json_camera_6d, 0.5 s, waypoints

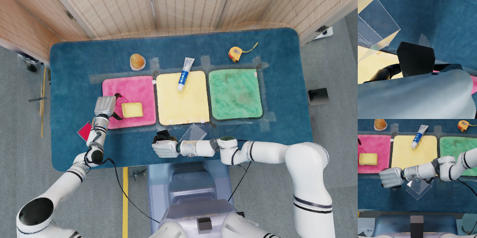R -61 100 762, -4 -15 99, -93 36 2, 54, tips -11 88 133, -21 132 150, -26 80 94, -40 82 78, -56 83 70. L -291 -54 819, 42 7 90, -7 -99 11, 101, tips 17 70 144, 29 160 145, 28 78 83, 42 83 73, 66 78 80. Camera 884, 0 -12 -99
{"right": {"position": [-0.061, 0.100, 0.762], "rotation": [0.358, 0.921, 0.153, -0.933, 0.360, 0.021], "gripper": 0.054, "thumb": [-0.011, 0.088, 0.133], "index": [-0.021, 0.132, 0.150], "middle": [-0.026, 0.080, 0.094], "ring": [-0.040, 0.082, 0.078], "little": [-0.056, 0.083, 0.070]}, "left": {"position": [-0.291, -0.054, 0.819], "rotation": [-0.903, 0.109, 0.415, -0.068, -0.991, 0.112], "gripper": 0.101, "thumb": [0.017, 0.070, 0.144], "index": [0.029, 0.160, 0.145], "middle": [0.028, 0.078, 0.083], "ring": [0.042, 0.083, 0.073], "little": [0.066, 0.078, 0.080]}}

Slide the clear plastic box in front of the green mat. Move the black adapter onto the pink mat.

{"right": {"position": [-0.105, 0.133, 0.805], "rotation": [0.419, 0.894, 0.155, -0.906, 0.422, 0.015], "gripper": 0.032, "thumb": [-0.011, 0.088, 0.134], "index": [-0.021, 0.132, 0.150], "middle": [-0.026, 0.080, 0.094], "ring": [-0.040, 0.082, 0.078], "little": [-0.056, 0.083, 0.070]}, "left": {"position": [-0.291, -0.054, 0.819], "rotation": [-0.904, 0.108, 0.415, -0.067, -0.991, 0.113], "gripper": 0.101, "thumb": [0.017, 0.070, 0.144], "index": [0.029, 0.160, 0.145], "middle": [0.028, 0.078, 0.083], "ring": [0.042, 0.083, 0.073], "little": [0.066, 0.078, 0.080]}}
